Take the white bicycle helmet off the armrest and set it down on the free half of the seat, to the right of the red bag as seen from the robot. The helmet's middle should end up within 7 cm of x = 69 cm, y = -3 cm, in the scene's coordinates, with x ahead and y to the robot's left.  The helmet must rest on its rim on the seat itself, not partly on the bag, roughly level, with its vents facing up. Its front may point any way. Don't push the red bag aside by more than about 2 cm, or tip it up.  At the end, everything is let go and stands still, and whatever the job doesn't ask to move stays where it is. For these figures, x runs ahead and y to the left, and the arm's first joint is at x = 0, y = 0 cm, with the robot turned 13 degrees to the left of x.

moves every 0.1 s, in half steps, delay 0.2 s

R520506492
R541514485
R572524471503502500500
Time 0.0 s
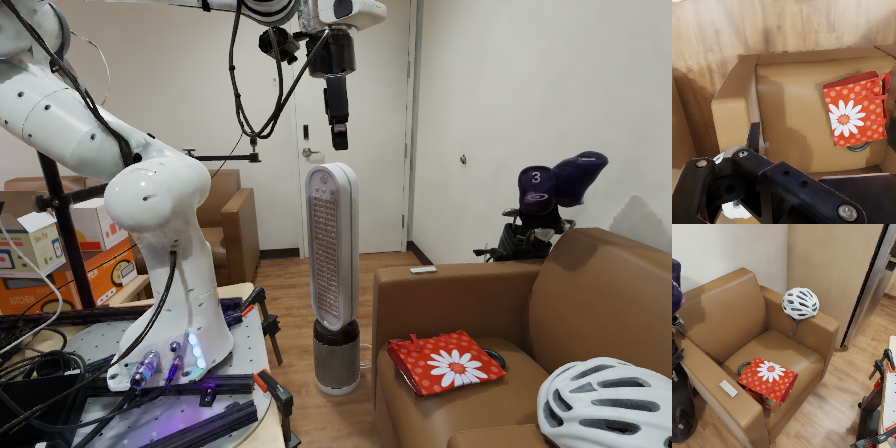C517 R503510386507600497495504600088e381456380

R596532458
R619540444503504503484
R633542435503504503484
R642546433503506503478
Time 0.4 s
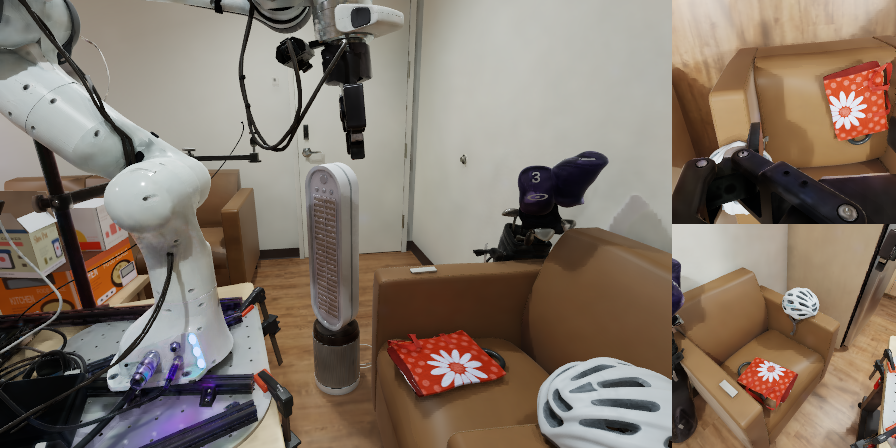C517 R513515383508600499497501600085e389452380

R644548433501506504488
R644550433503506503481
R644552435504504504489
R643556440506506503482
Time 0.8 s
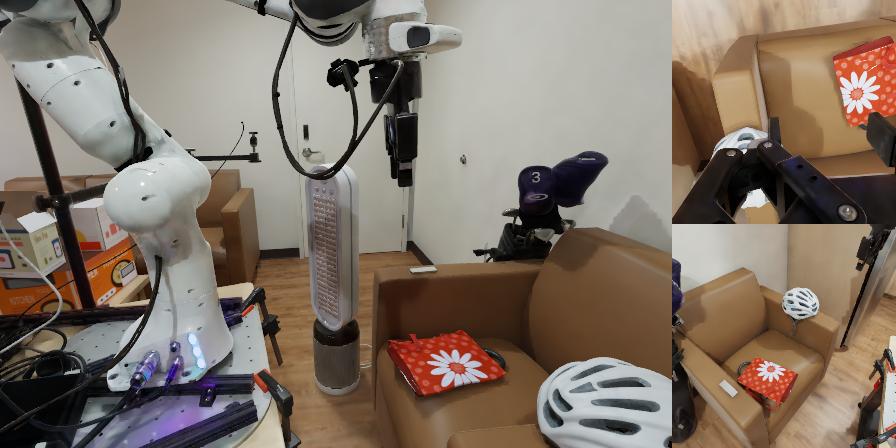C517 R532523374508600501501499600062e408445381

R644558441508506503490
R644560444508506503477
R644562441507506501486
R644566441507506501487
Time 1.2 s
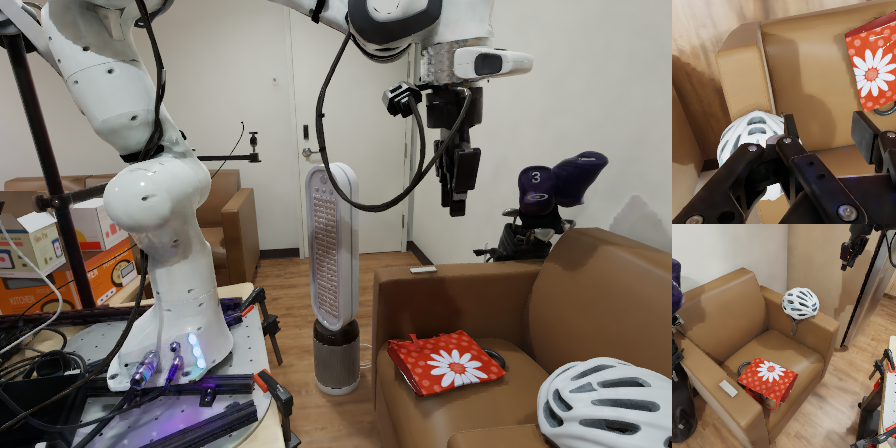C517 R552534365507600504506495600038e433442382

R644568441507506501500
R643572442507506501500
R644574441506506500500
R642578441506504500500
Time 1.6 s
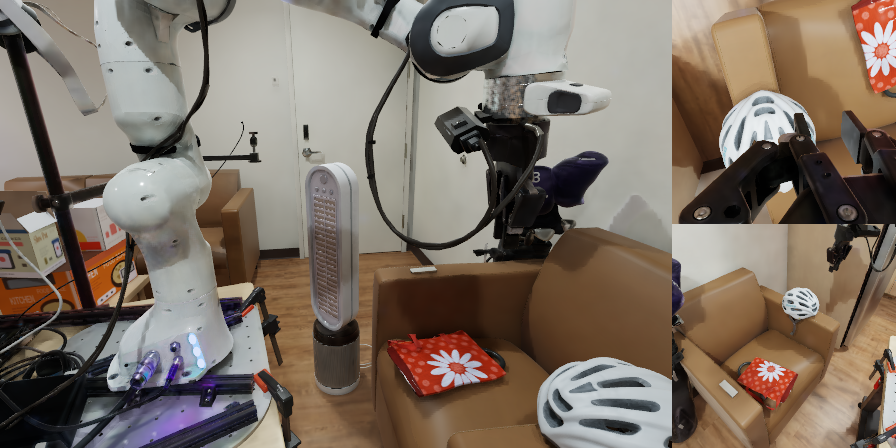C517 R570545358506600508511492599029e455447382

R640582442506504500500
R639586444506504497500
R637590448506504497500
R633594452
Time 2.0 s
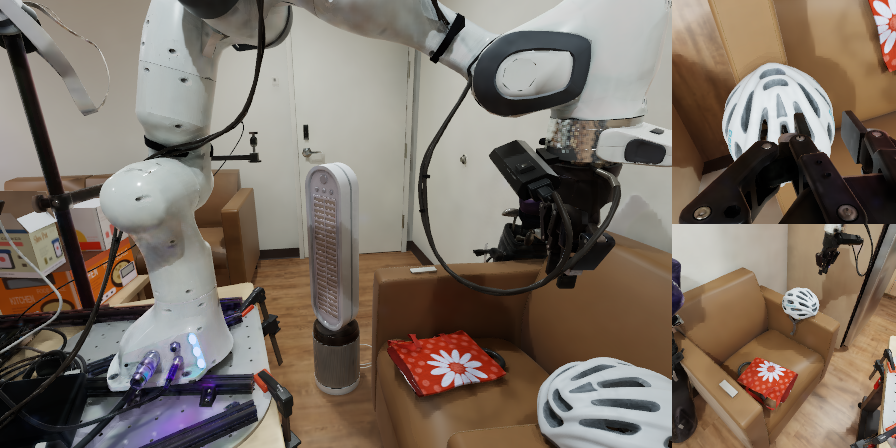C517 R585556351506599510514489598029e472456381

R629598457504500499500
R615598465
R602598472
R578584485
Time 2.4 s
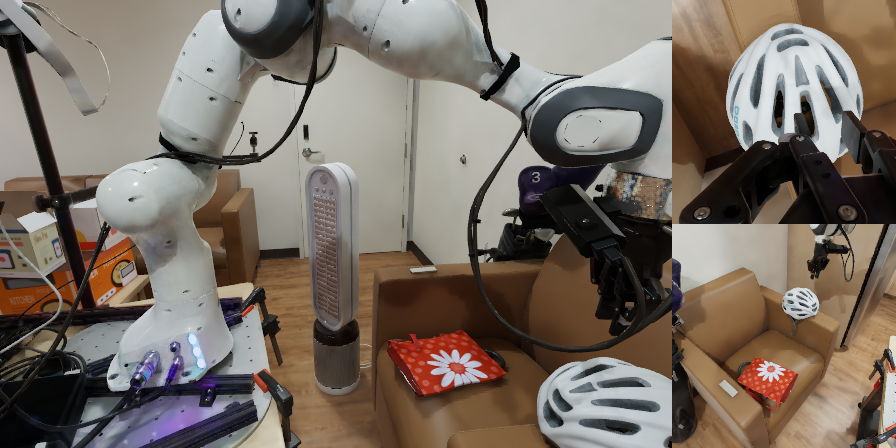C517 R600571344507599510517489598029e488470378

R561570493506498500500
R541540499504498499500
R530514499506498497500
R521494501506498497500
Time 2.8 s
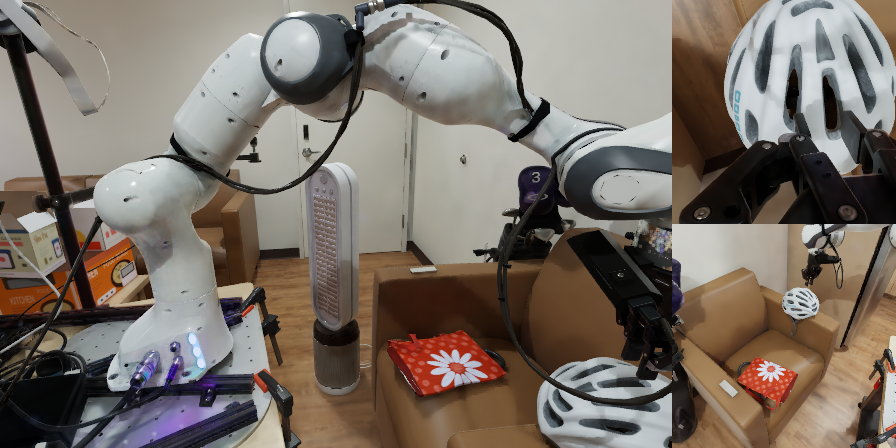C517 R608585343506599510517489598029e497482376

R517486500506498497500
R513486501
R508490503
R506494503
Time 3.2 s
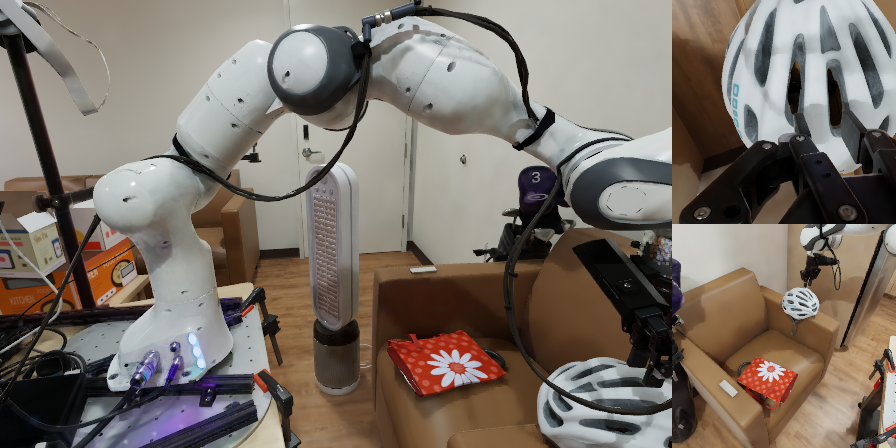C517 R610585342507599511516488598029e498484375

R504498501
hold
hold
hold
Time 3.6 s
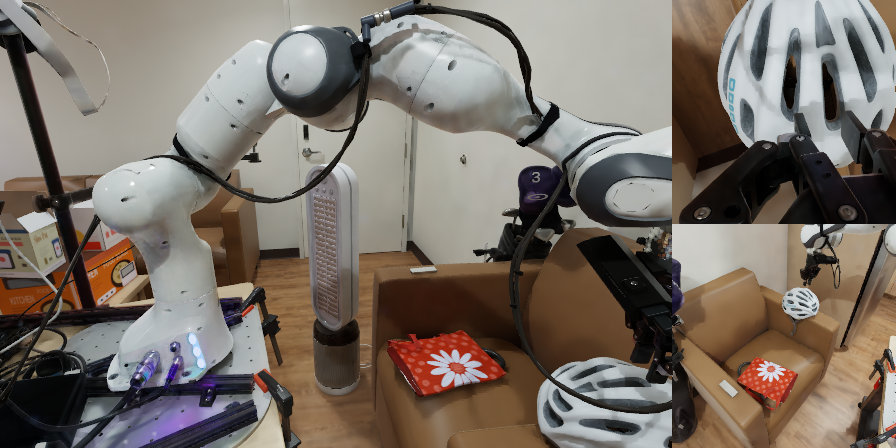C517 R611584342507599513516486598029e498485374

hold
hold
hold
hold
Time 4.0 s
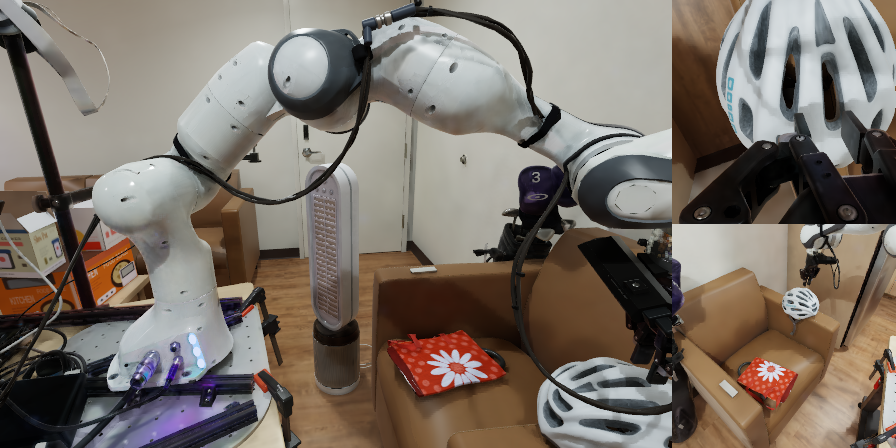C517 R611585343507599513515486598029e499486374

R497512500
R499526501
R500538503501498499500
R501546504
R506542503
R508538500
R510530499497500494500
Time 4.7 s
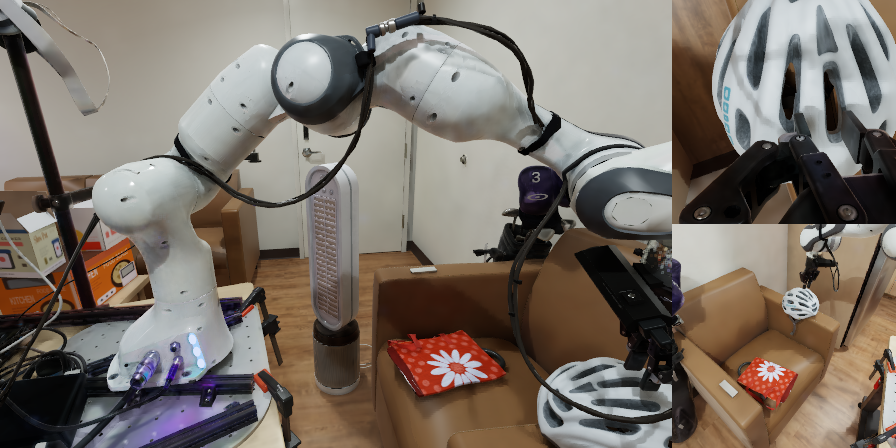C517 R610591344505599514514485598029e500488374

R511526497497500494500
R511524497497500494500
R510524499497500494500
R511522497497500494500
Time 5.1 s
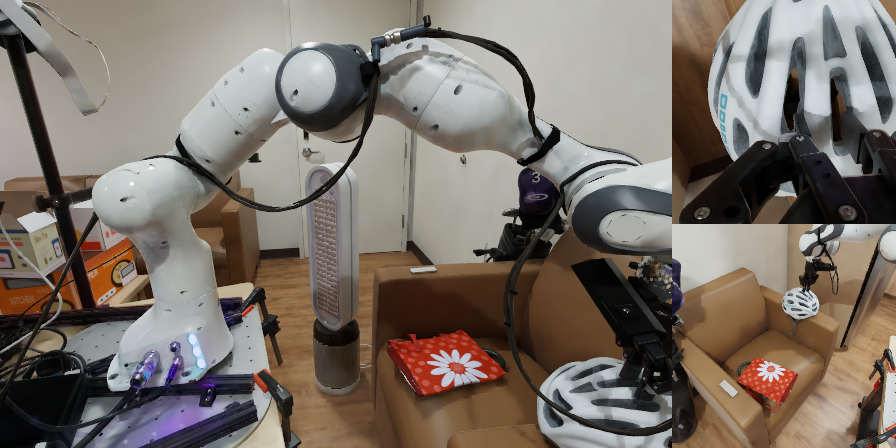C517 R610594344505599514514485598029e501489374

R510520499
R508518497
R507516499
R507512499
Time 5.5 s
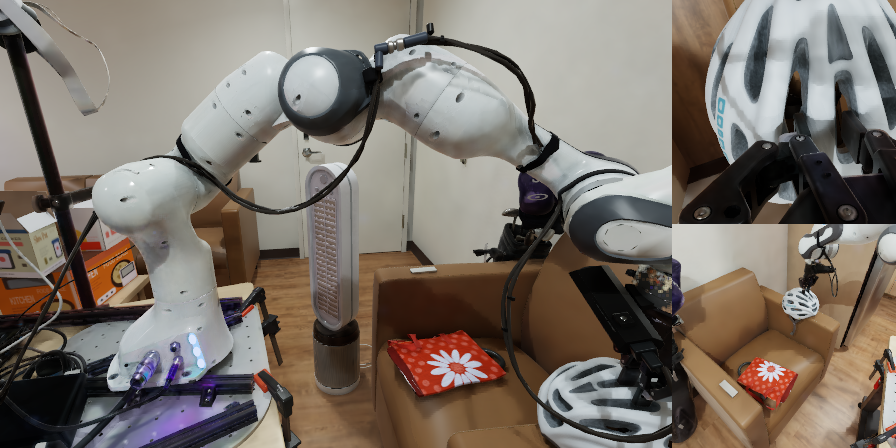C517 R610597345505599514514486598029e501491374

R506508497
R507504496
R507504496
R507504496
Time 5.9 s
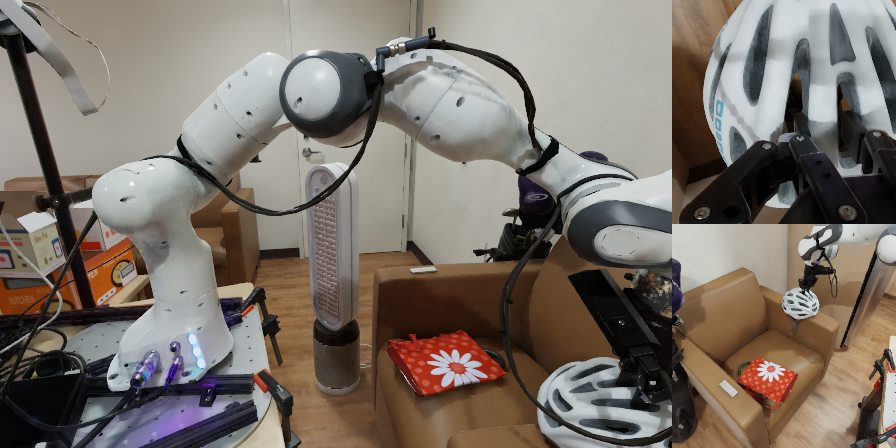C517 R610598345505599514514486598029e501491374

R507504496
R503504497
hold
hold
R496500501
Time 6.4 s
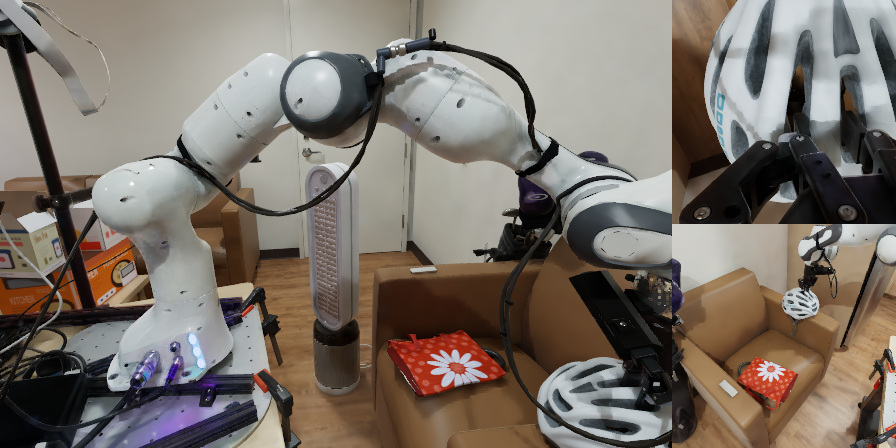C517 R612598344508599513514486598029e501491374

R496498501
R496498501
R496496501
R496496501
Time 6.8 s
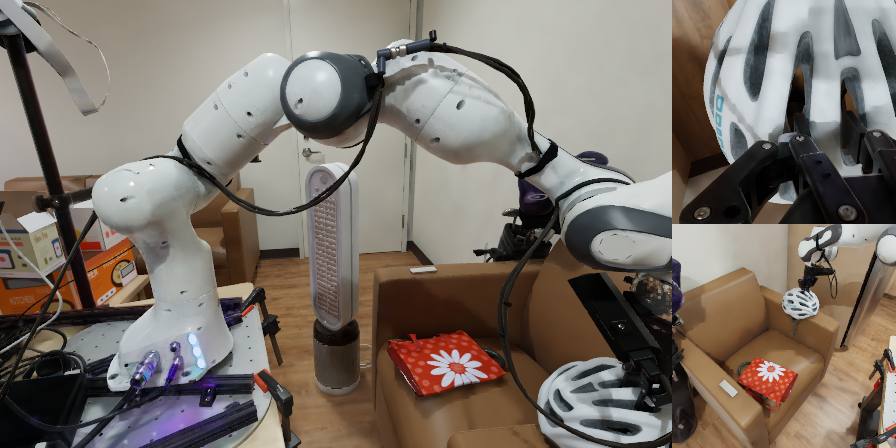C517 R612599344508599513514486598029e501491374

R497496500
R497496500
R497496500
R497496500
R497496500
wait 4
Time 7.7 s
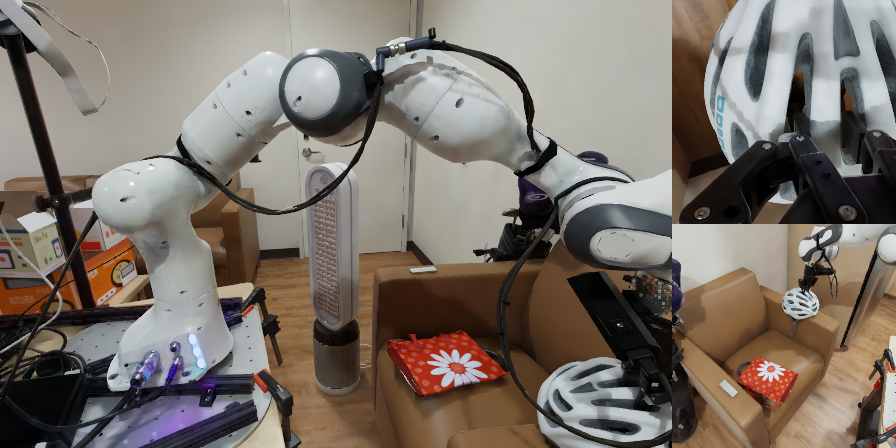C517 R611598344508599513514486598029e501491374

hold
R501506501
R504512501
R504514501
R506516500
R506516500500500500471
R507514499500500500471
R508514497500500500475
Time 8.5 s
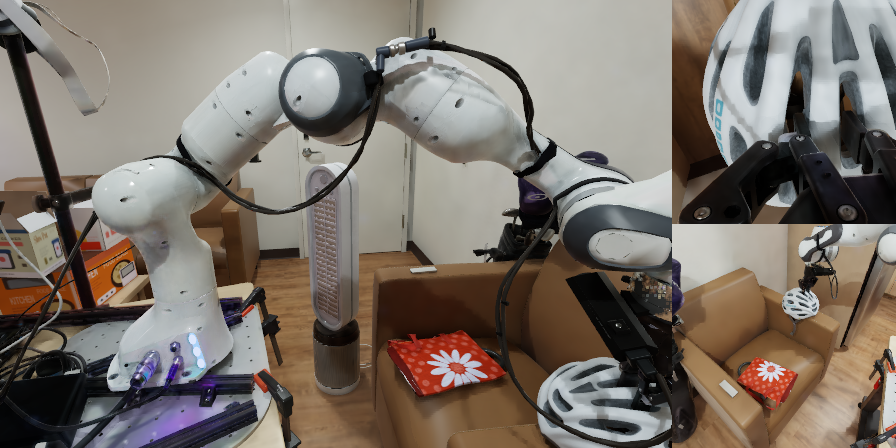C517 R611599345507599513514486598023e501491374

R508514497500500500481
R508514497500500500481
R508512497500500500481
R508498500
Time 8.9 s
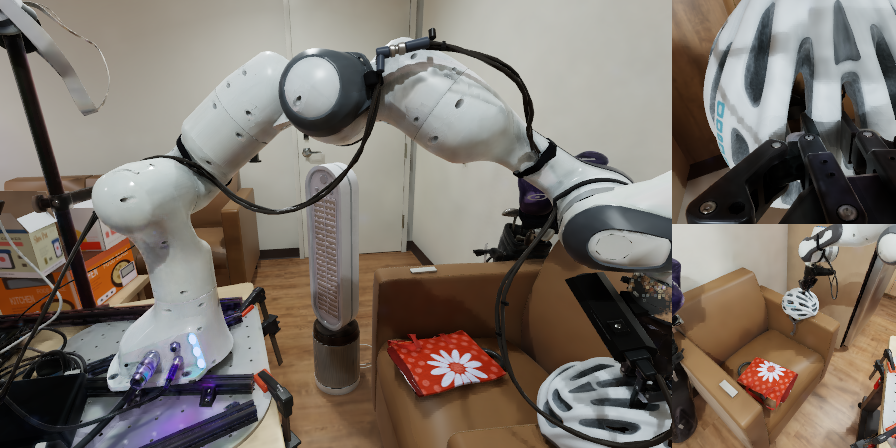C517 R611599345507599513514486598019e501490374

R507484501
R504464513
R501442524
R494422548
R486406571501498501490
R470406600501494504490
R454414621504492507490
R444440634504488510490
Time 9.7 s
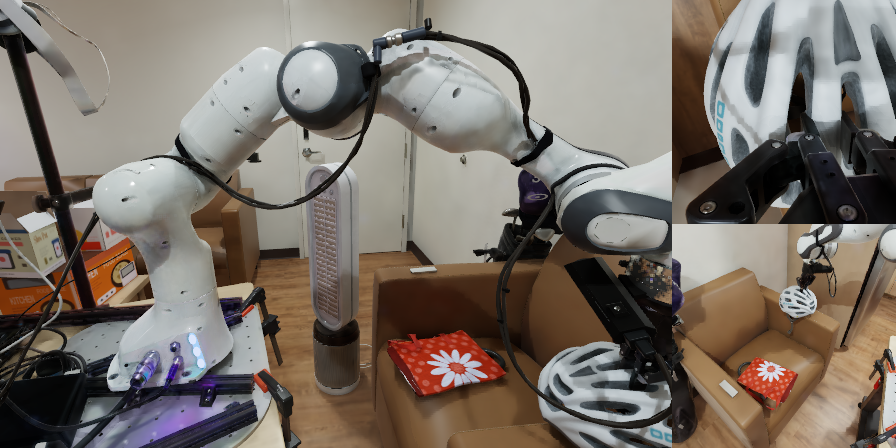C517 R612591352509598515511484598019e499486377

R437462638503486511490
R436496631503486511490
R437520621501486510490
R447554595501486510490
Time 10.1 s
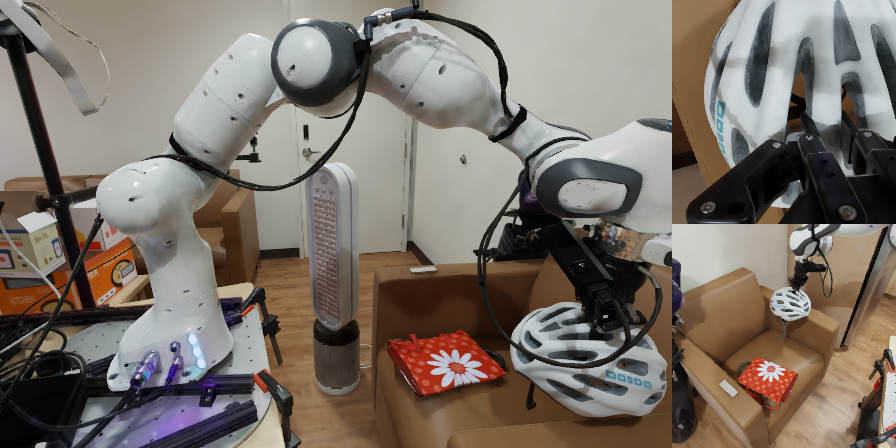C517 R608587374504598520502480598019e496480383

R459580572500484506490
R474602537499484504490
R489620511500484503490
R499630496499488501490
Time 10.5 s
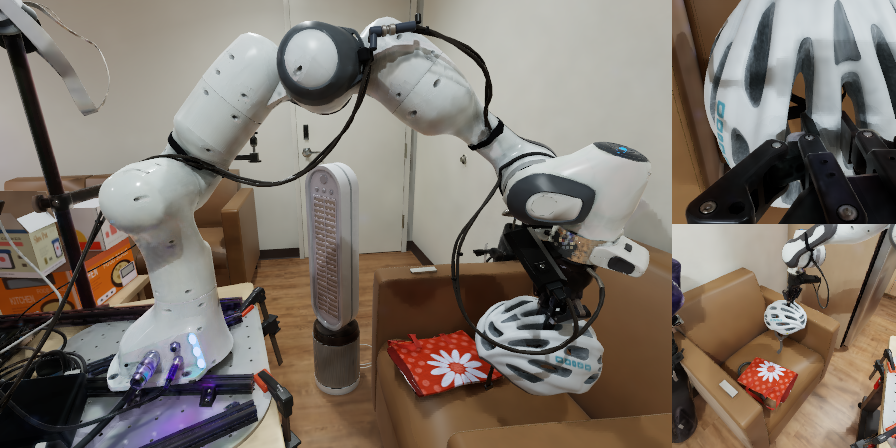C517 R601599388498597523496477597019e497481386

R509632492500490500490
R518628493500494497490
R524626496
R527616499
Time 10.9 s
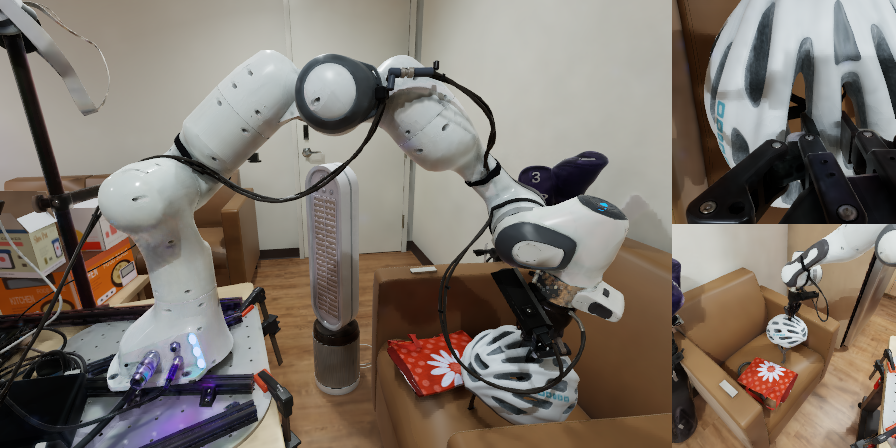C517 R597623388494597523490477597019e503493385

R528608500
R531590500
R531578500
R531560500
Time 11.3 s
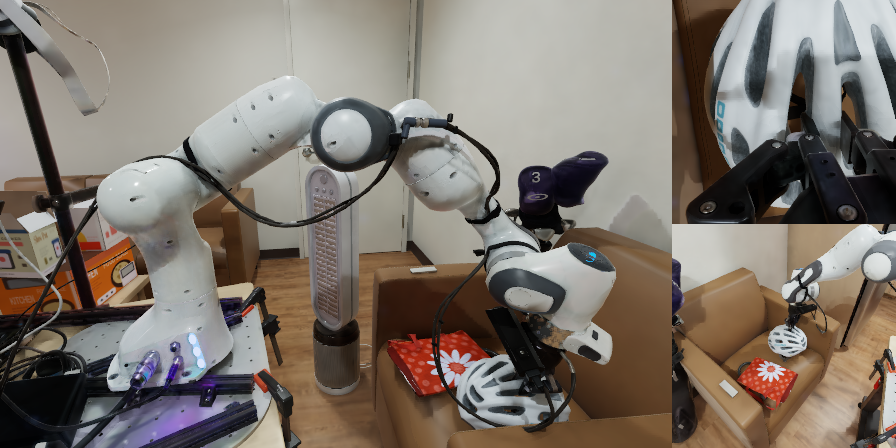C517 R597640388493597523490477597019e507504385

R530546502
R528524500
R528506500
R525494500
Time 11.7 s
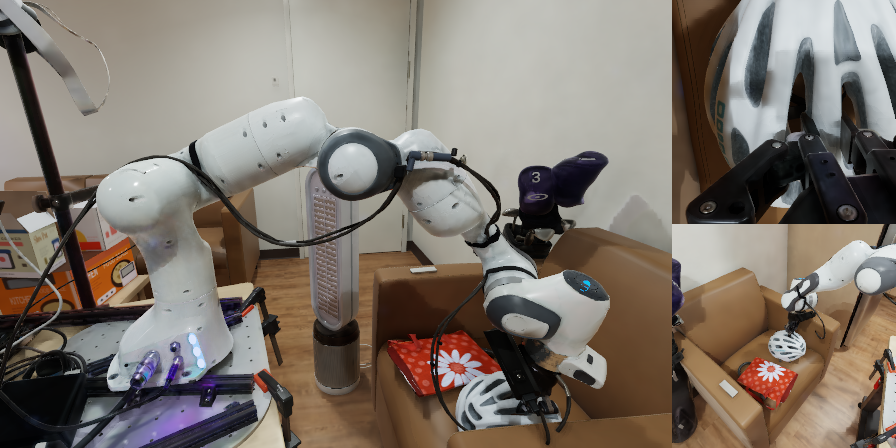C517 R597650388494597523490477597019e508513384

R523488500
R520486500
R517488500
R513490501
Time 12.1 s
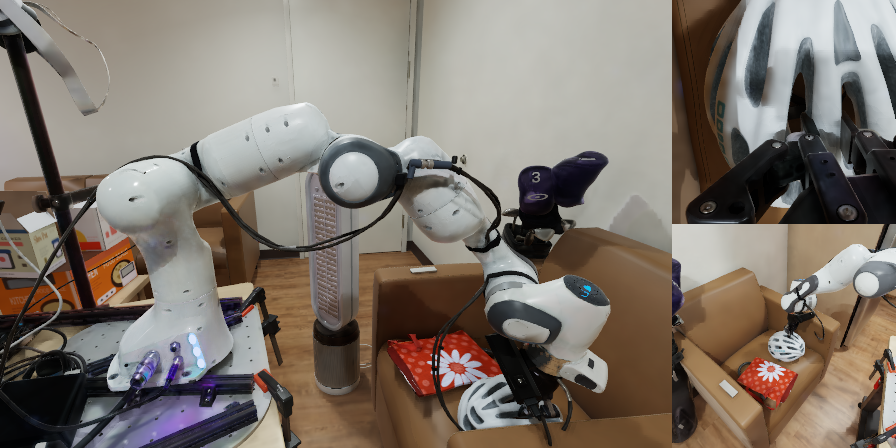C517 R599650388495597523490477597019e508515384

R507494501
hold
hold
hold
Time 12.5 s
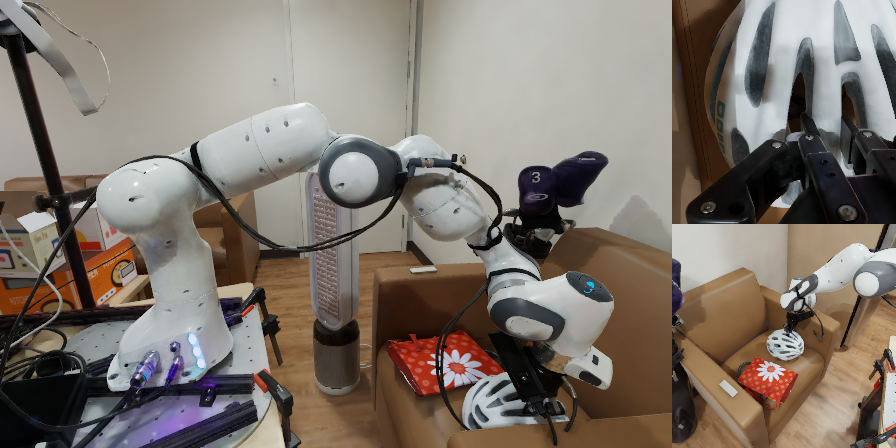C517 R601649388496597523490477597019e508515384

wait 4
R499504501
R499510501
R500514500
R500520500
R500522500
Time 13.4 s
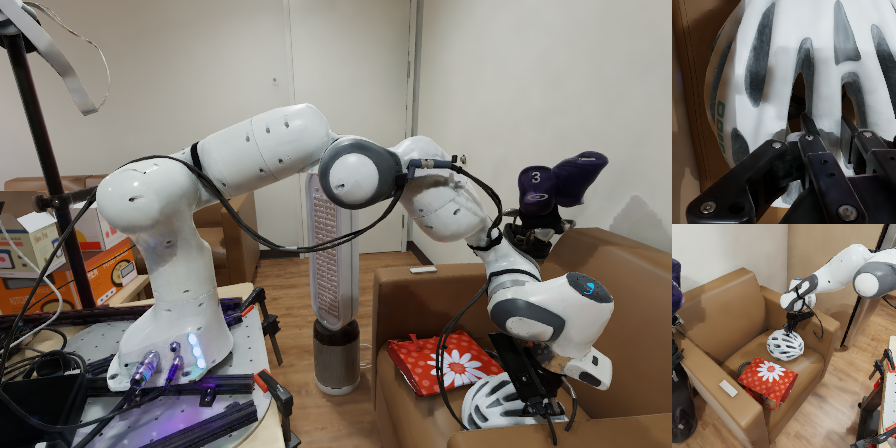C517 R600650388496597523489477597019e508516384

R500520500
R501520499
R504520499
R504518499
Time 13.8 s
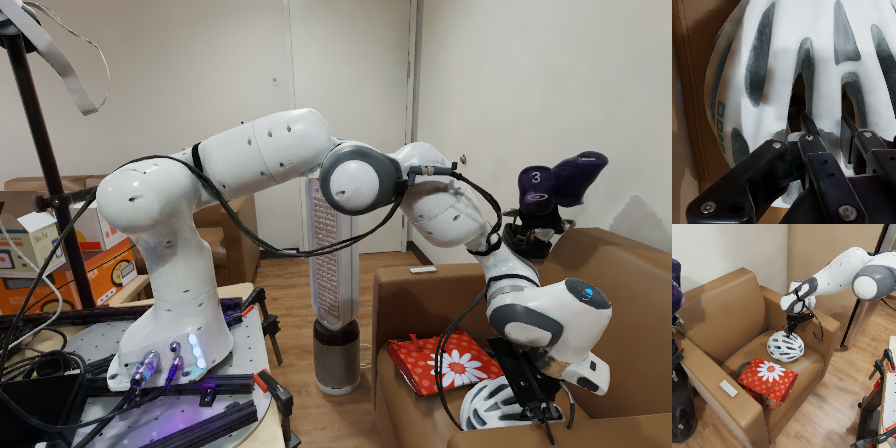C517 R600653388495597523489477597019e509519384

R504518499
R503520500
R503524500
R500500500
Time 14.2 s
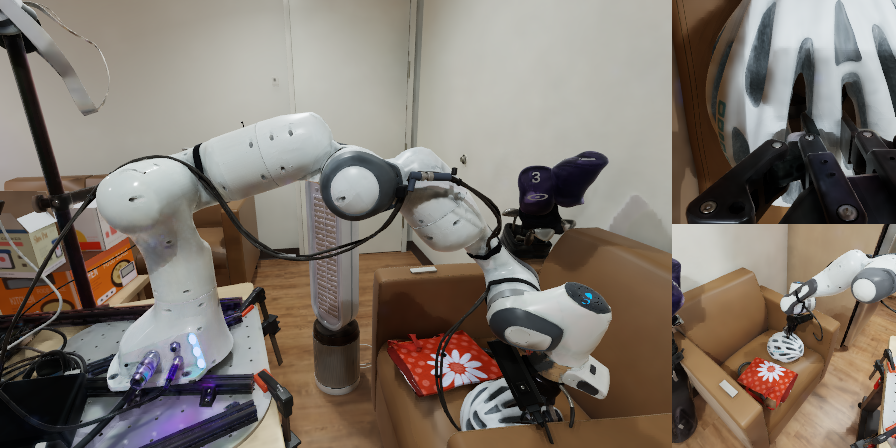C517 R600654388495597523489477597019e509520384

R500500500
hold
hold
R499500501500500500514
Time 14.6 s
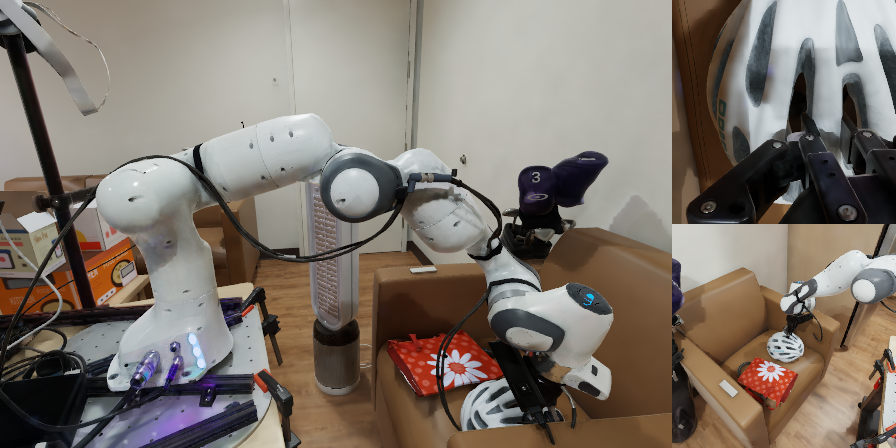C517 R601654388496597523490477597019e509521384

R499500501500500500509
R499500501500500500509
hold
R496502496
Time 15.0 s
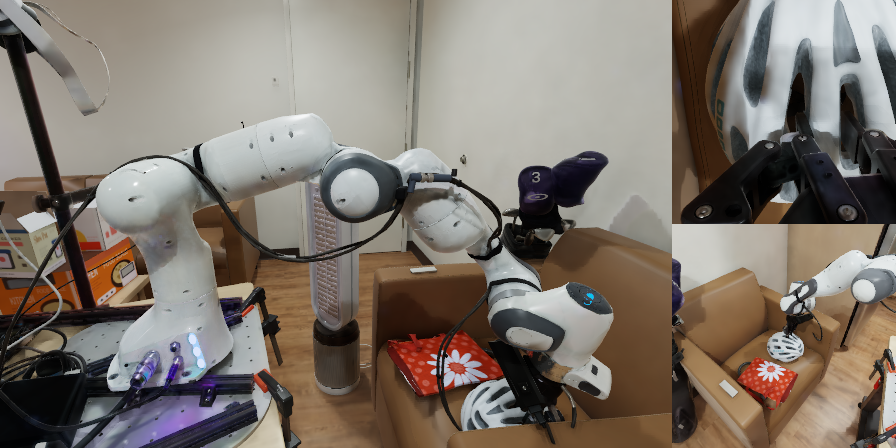C517 R601654388496597523489476597027e509521384

R496502496
R496502496
R496502499
R496502499
R496502499
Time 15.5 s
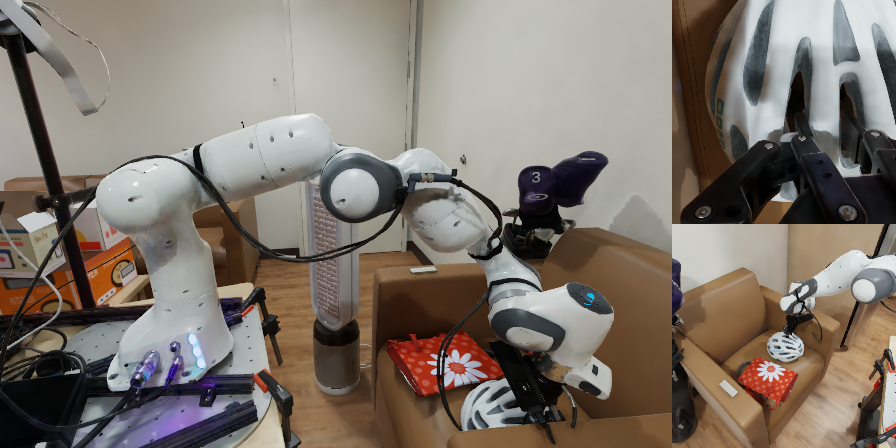C517 R601654388496597523490476597027e509520383

R497492497
R497482494
R497466492
R499448487
R496424484
R493406484
R479386490499498504540
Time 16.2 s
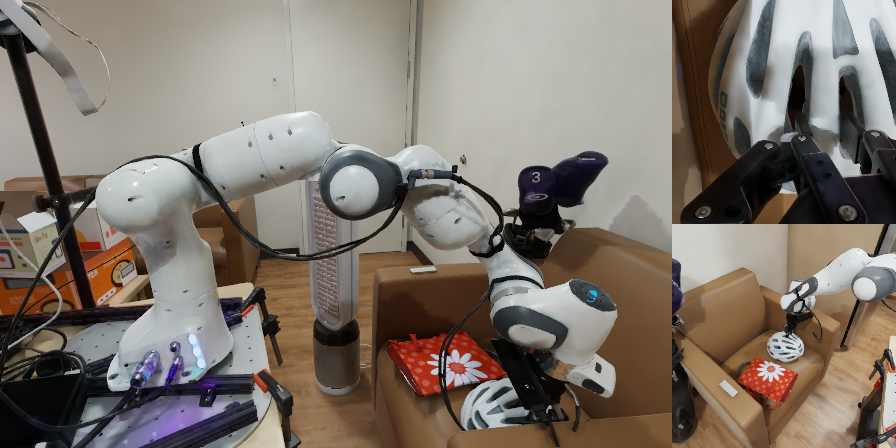C517 R603650387497597524490476597027e508517383

R467374496499498504540
R455378500497498503540
R448386501496498504540
R446410503496498504538
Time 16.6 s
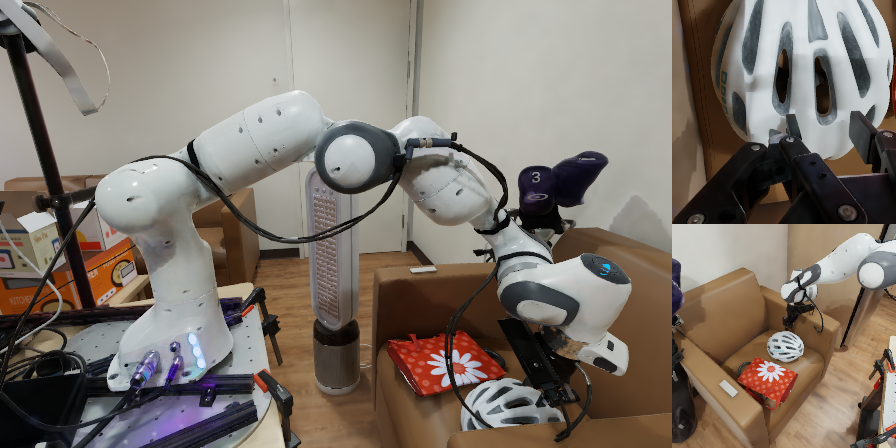C517 R603635386498597525490475596050e507506383

R449432503496498504528
R459458501496498504519
R467476501496498504509
R476488499
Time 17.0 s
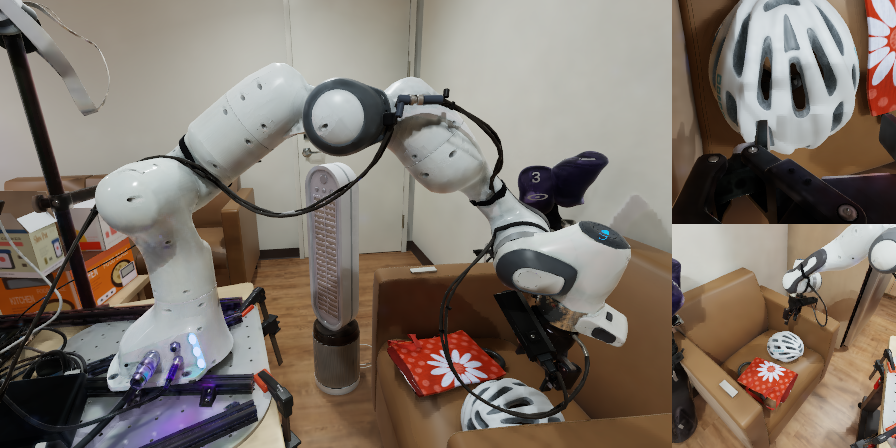C517 R599624387497597525490475596088e504495383

R483492497
R487492499
R490492499
R493490499
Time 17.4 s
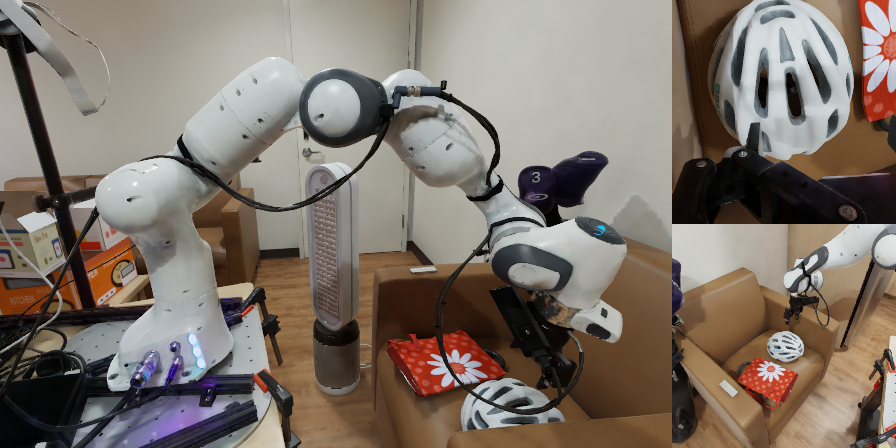C517 R597623387496597525490475596088e503492383

R496492496
R497496494
R497500494
R500502497
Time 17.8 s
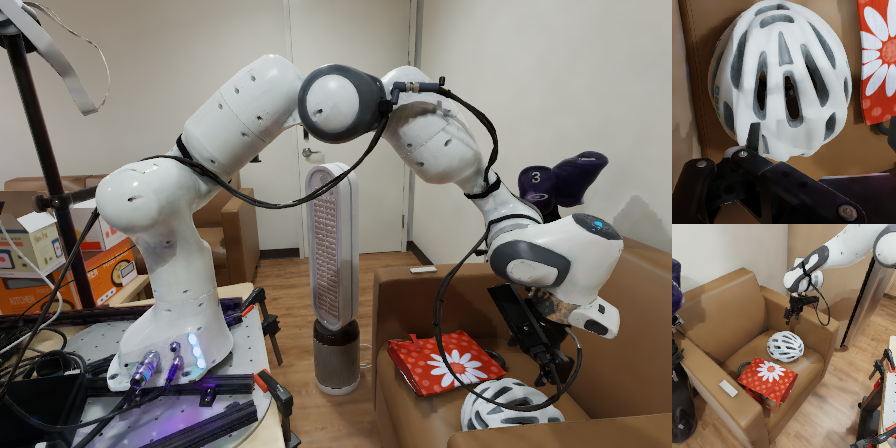C517 R596622387495597523489476596088e502491384

hold
hold
hold
hold
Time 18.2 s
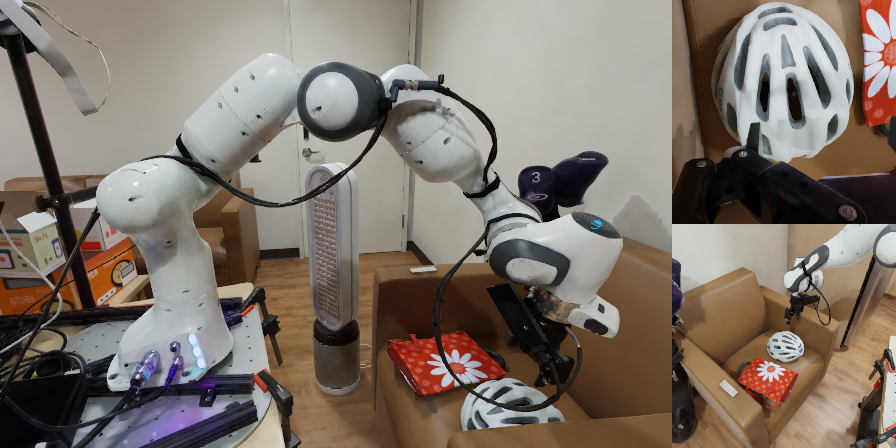C517 R596622387495597523489477597088e502490384

hold
hold
hold
hold
hold
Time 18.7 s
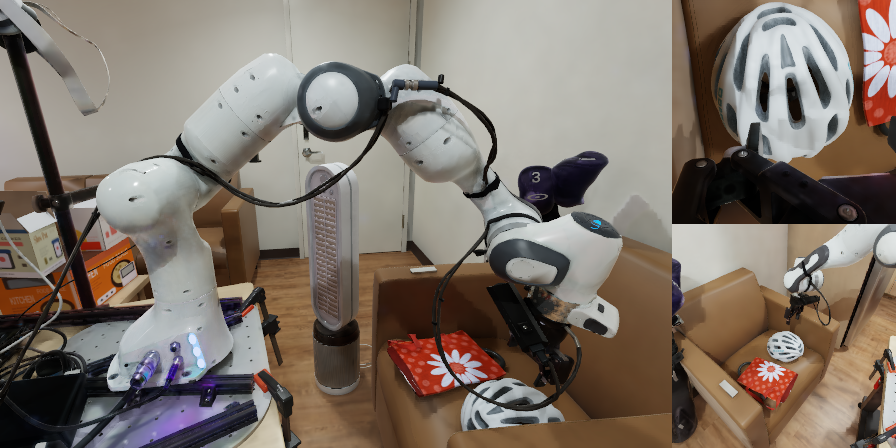C517 R596622387495597523489477597088e502491384

hold
hold
hold
hold
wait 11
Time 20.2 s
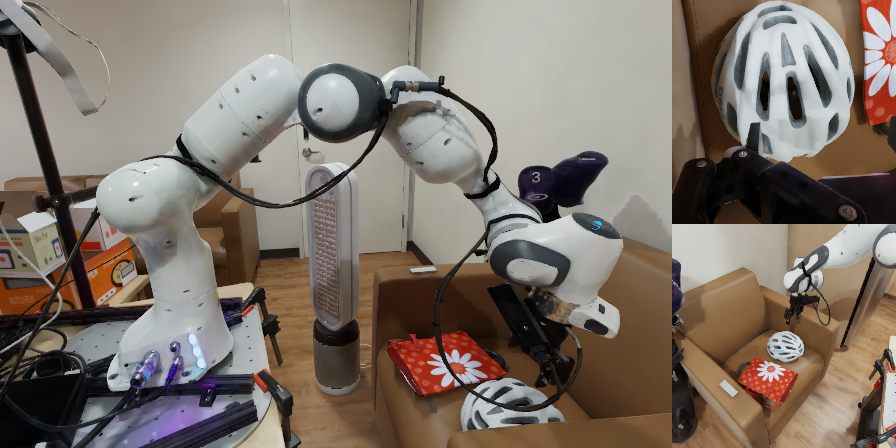C517 R596622387495597523489477597088e502491384

done
